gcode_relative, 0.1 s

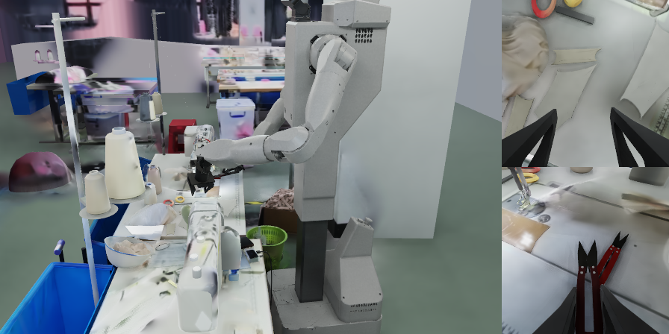R 392 -349 35, 82 28 -50, 34 -94 3, 23. L 547 115 127, 14 -41 -90, -96 -27 -2, 56. Base. Camera 579 1872 879, -14 -93 -34, -99 15 0

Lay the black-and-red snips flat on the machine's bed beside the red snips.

T1 G91 G1 X6.1 Y3.7 Z1.5 A-0.3 B-0.3 C-2.6 S0.0
T2 G91 G1 X-3.1 Y5.5 Z-3.6 A0.6 B0.1 C0.6 S56.6
M100 (base) 0.0 0.0 0.1
